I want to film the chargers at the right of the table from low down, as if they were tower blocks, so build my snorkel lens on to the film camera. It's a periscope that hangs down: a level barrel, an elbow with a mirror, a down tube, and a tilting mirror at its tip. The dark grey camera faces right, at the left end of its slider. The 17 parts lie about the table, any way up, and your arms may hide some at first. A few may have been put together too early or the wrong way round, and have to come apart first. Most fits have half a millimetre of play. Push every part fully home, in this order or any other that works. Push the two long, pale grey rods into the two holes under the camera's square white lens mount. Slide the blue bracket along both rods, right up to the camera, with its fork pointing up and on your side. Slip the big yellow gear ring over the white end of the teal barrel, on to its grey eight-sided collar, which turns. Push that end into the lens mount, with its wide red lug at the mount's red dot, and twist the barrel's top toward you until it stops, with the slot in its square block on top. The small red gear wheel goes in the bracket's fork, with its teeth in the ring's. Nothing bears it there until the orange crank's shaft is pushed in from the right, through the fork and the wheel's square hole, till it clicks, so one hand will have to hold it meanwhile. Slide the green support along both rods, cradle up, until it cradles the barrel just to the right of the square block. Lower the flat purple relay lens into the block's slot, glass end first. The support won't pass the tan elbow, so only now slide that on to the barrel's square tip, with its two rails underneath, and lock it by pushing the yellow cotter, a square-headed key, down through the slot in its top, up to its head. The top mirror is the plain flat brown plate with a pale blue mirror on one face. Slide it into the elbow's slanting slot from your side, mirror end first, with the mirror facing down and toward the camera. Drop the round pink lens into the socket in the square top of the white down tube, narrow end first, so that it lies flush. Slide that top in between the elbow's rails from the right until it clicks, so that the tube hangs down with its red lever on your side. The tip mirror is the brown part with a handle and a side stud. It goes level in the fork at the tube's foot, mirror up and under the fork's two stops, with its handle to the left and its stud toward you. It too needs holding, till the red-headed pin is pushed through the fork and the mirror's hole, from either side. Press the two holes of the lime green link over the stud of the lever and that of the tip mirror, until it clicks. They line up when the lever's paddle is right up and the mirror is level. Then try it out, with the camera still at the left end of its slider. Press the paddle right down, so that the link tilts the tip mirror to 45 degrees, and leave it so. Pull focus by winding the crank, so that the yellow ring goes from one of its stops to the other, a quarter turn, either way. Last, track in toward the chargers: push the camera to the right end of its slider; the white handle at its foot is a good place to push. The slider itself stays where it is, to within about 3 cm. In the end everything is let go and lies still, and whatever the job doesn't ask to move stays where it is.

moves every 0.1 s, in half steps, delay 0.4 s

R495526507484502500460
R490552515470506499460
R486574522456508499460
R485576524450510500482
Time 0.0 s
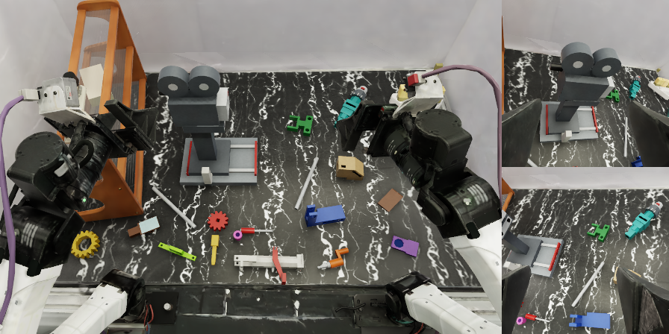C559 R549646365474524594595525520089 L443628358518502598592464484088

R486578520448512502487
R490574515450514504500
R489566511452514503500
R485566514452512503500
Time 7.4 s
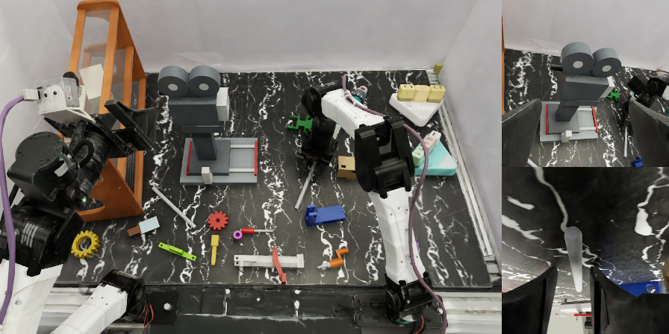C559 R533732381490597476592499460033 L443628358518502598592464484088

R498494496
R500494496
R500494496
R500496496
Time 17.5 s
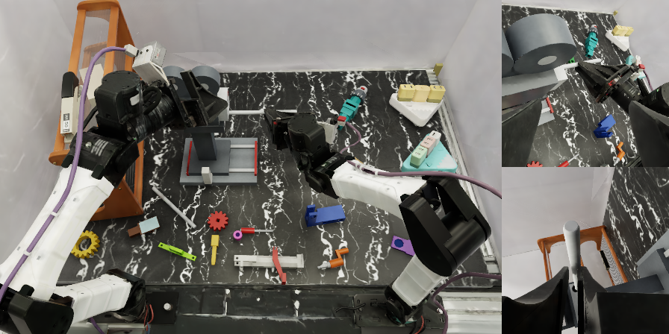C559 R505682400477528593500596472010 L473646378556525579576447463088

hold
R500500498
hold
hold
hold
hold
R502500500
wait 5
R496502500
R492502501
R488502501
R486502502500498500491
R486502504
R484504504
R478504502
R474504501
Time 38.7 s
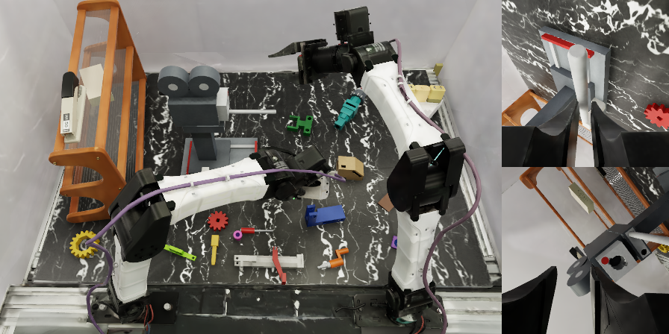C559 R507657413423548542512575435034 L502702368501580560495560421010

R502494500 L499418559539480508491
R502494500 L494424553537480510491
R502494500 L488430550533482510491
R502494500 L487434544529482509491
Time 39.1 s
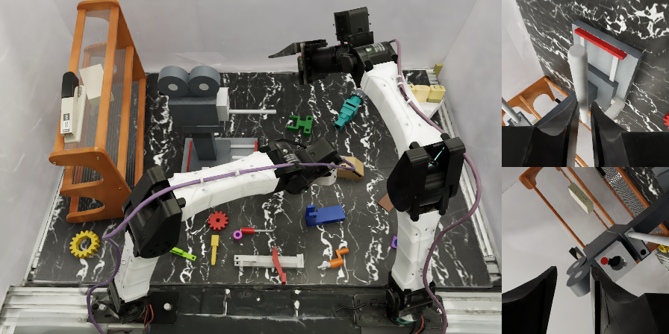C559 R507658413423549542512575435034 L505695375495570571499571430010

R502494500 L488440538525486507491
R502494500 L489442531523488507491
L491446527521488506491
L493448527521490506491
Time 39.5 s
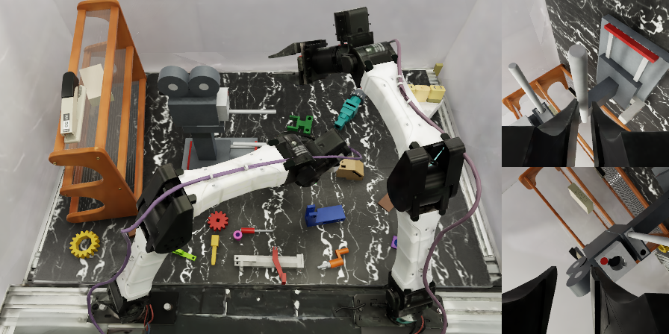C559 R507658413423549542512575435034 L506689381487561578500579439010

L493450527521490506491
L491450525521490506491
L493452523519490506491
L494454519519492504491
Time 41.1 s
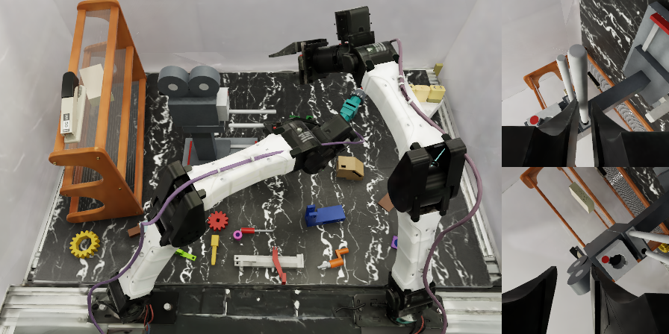C559 R507657412423548542511575435034 L504680389475548584499587450010

L502504500
L502504500
L502504500
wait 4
L496504498
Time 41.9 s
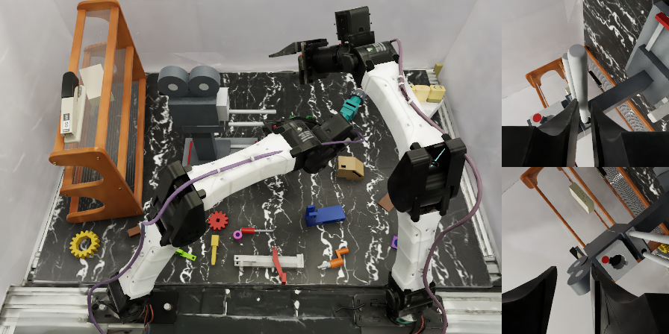C559 R507657412424548543511575435034 L504679389475547585500587451010

L490506497498502498491
L484508498
L481508496
L485494496
L491478495501502492491
L495470494501502490491
L493472495501502492491
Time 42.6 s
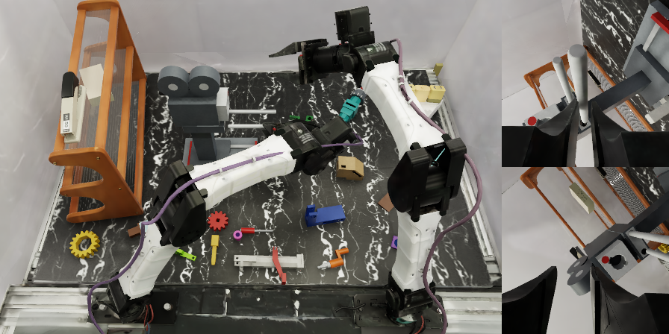C559 R507657412424548543511575435034 L504682389474547584499587451010

L493472495501502492491
L495472492501502492491
L495474494501502492491
L495484494
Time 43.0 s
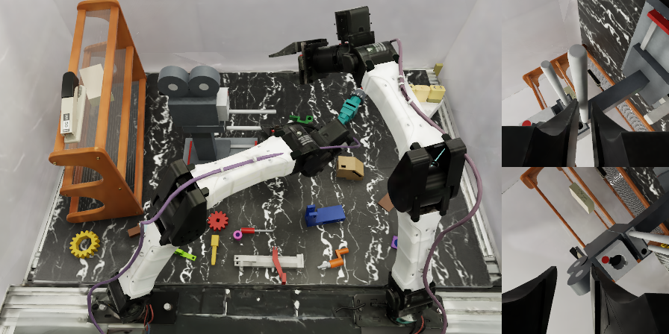C559 R507657412424548543511575435034 L503684389473548584497586450010

hold
L500512500
L502518502
L502514502
L502512502
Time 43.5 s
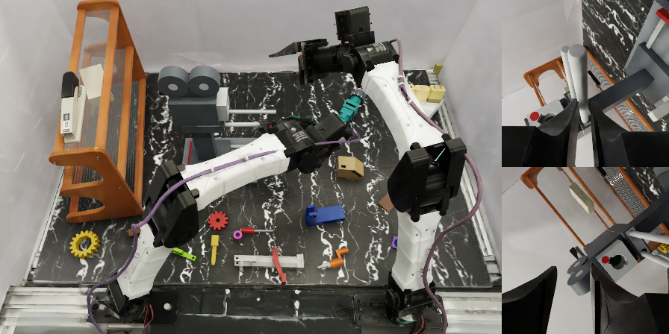C559 R507657412424548543511575435034 L502679389476548585501587451010

L502510502
L502510502
L502510502
L502510502
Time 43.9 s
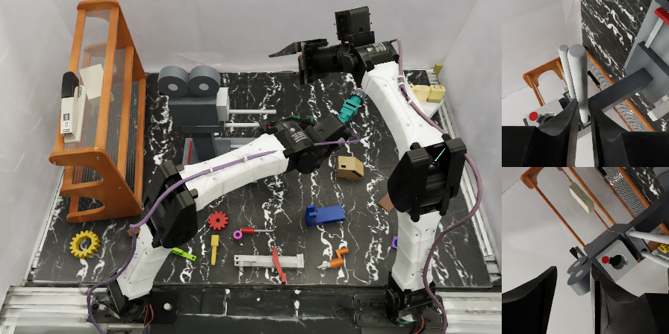C559 R507657412424548543511575435034 L502679388476548584500587450010

L502510502
L502510502
L500508502
hold
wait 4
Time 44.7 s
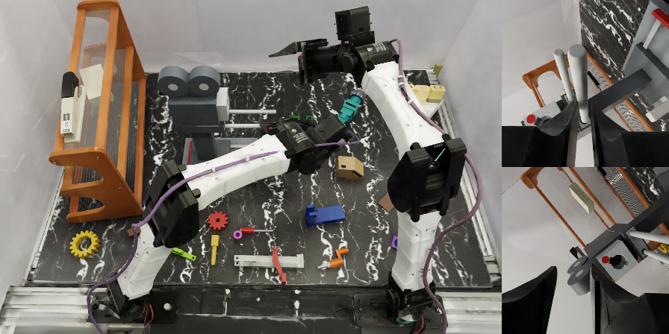C559 R507657412424548543511575435034 L502681389476548584500587450010

hold
hold
hold
hold
hold
hold
hold
L500496500
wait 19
L500496498
L500494498
L500494498
L500496500
hold
hold
L496498500498500502491
L492500501
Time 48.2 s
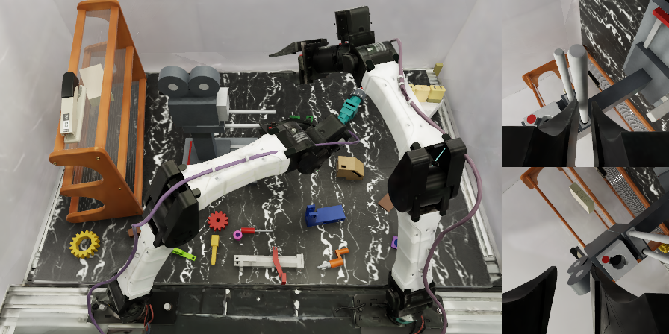C559 R507657412424548543511575435034 L502681389476549584500587450010

L490500501498498504491
L488502501
L486502502496498504491
L486502502
L482502502
L476500501500500500491
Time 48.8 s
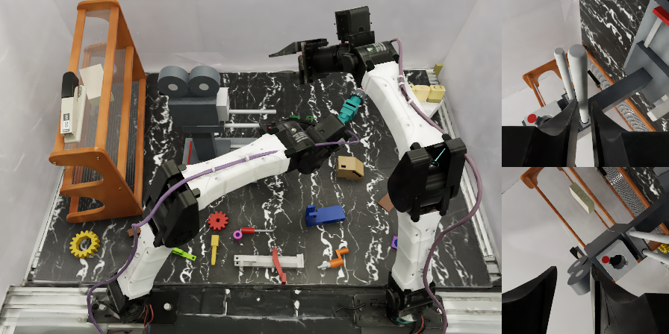C559 R507657412424548543511575435034 L501681389475549584499586449010

L472500499
L470498499
L474492501
L476494501504500498491
L476494499
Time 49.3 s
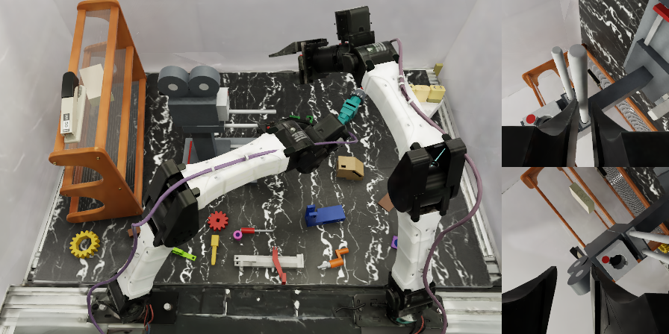C559 R507657412424548543511575435034 L500681389474549583498586449010

L476494499
L474492501502498500491
L470492501
L468494502
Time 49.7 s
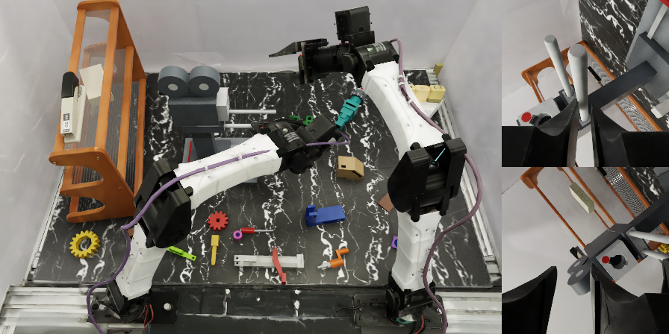C559 R507657412424548543511575435034 L497681389474549583497586449010

L464494500
L462494500
L462494500
L468494500
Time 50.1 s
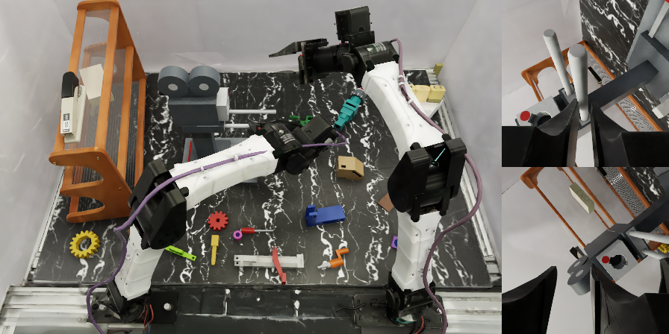C559 R507657412424548543511575435034 L495681389474548584498586450010

L466496500
L466496500
L468496500
L466496500
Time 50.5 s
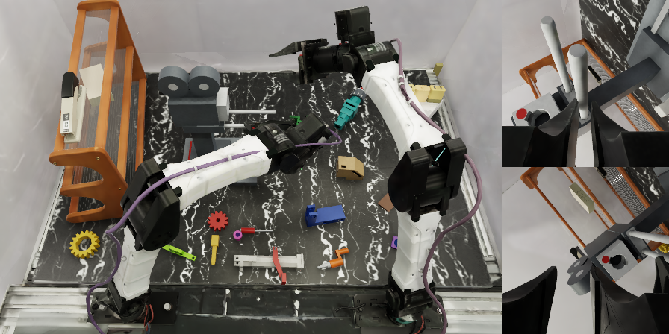C559 R507657412424548543511575435034 L492681389474548584499586450010

L466496500
L468496500
L470496499
L474496501501496506491
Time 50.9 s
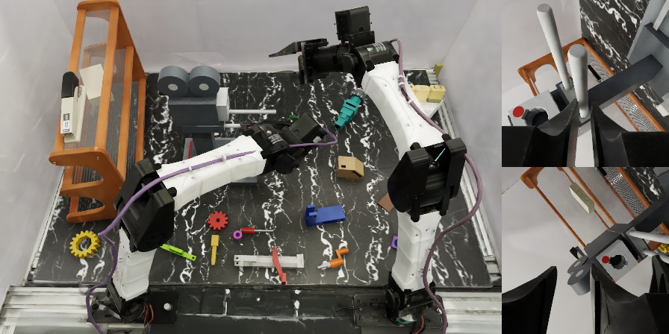C559 R507657412424548543511575435034 L490681389474548584499586450010

L474498499499496506491
L476498499499496506491
L474498499499496506491
L476498499499496506491
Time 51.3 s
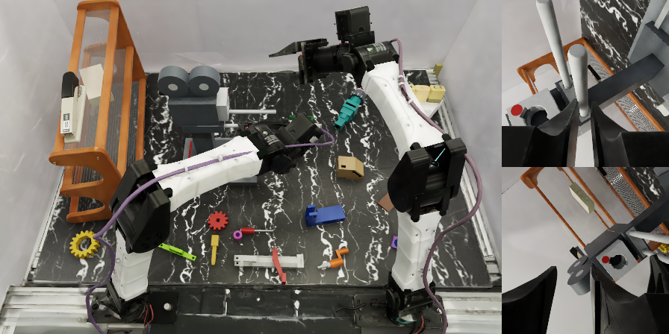C559 R507657412424548543511575435034 L489681389475548584499587450010

L476498499499496506491
L500500500500500500491
hold
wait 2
L496500500500498502491
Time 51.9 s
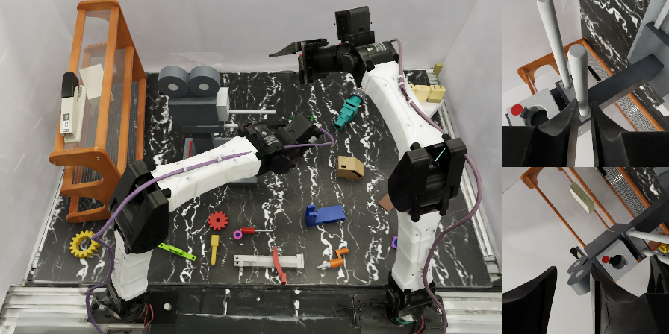C559 R507657412424548543511575435034 L489681389476548584500587450010

L492500501498498504491
L488500501499496506491
L484498502499496508491
L480498502499494508491
L476496503499494510491
L476496501499494510491
L478496502501494510491
L478496502501494508491
L478496502501494508491
L478496500501494510491
L478496500501494510491
L476496501501494510491
L476496501501494510491
L476496501501494510491
L476496501501494510491
L484498500501496506526
L490498499500498504526
L498500498500500502523
L521506494499506494500
L538502478499508492500
L541496469499508492500
L554482446499508492500
L564466428501506490500
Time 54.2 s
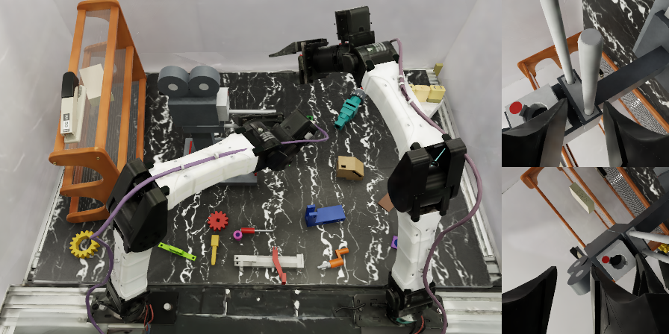C559 R507657412424548543511575435034 L485680390471547583499587450034

L560466439503504488500
R523512485505504489508 L540476461506500479500
R547524471508508481508 L516494482503498475500
R566534458511512473506 L507492493505496469500
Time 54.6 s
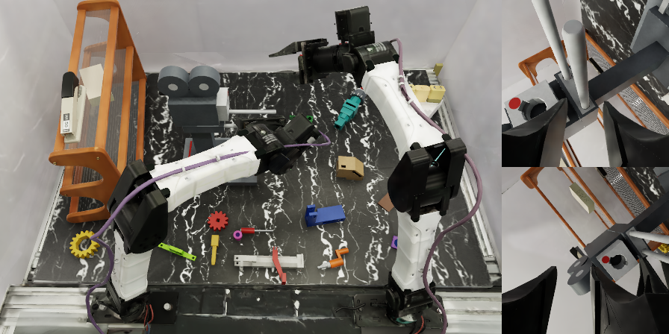C559 R507657412424548543511575435034 L487679387472548583496586449034

R579524449518512468500 L506484495508498461500
R578514445526510467500 L508478497511498454500
R576520445528506465500 L516480496511500451500
R572532446530504464500 L528494497505502459500
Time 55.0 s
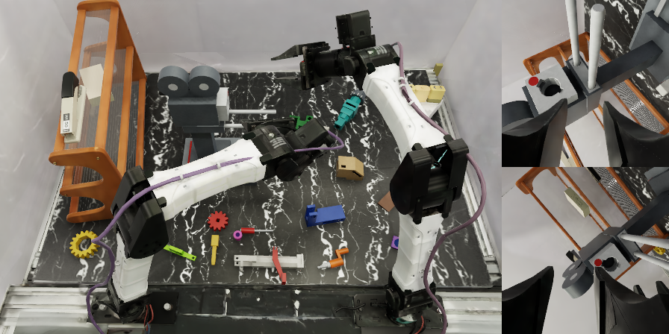C559 R510661411427552543513573433041 L491673381475547585501587451034

R571538450532502464500 L536508498503506470500
R569542450532502464500 L538520500498506478500
R567538448534500464500 L538524498496508482500
R563534449536496464500 L536522498496506484500
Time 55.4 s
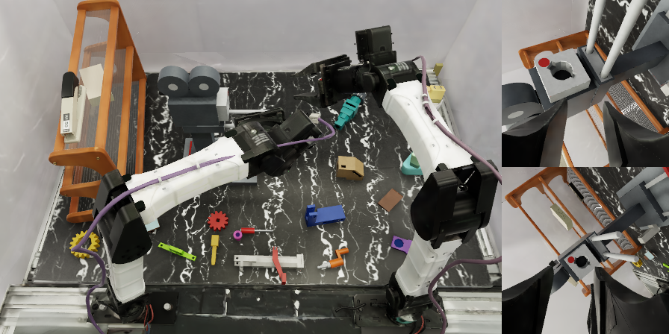C559 R522664401437559551520575437041 L487667381478545587514589457034

R559534449536494466500 L536520498498506484500
R556538447536492466500 L532518498498506486500
R554544446536490464500 L526516499499504490500
R547540450532490466500 L518514498
